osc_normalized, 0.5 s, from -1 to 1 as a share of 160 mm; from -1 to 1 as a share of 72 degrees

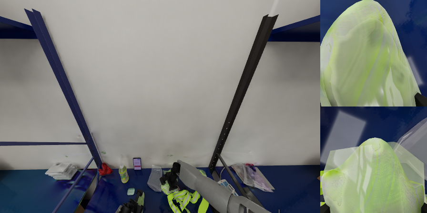R 529 -1 127, -16 36 -92, 91 41 0, 66. L 438 229 31, 37 -17 -91, -40 -92 1, 66. Base. Camera 146 61 1008, 91 0 -42, 1 -100 0

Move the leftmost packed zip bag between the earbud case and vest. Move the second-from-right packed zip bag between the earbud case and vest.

[-0.382, 0.350, -0.092, 0.024, 0.017, 0.471, -0.33, 0.024, -0.014, -0.034, 0.002, -0.008, 0.004, -1.00, 0.000, 0.000, 0.000]
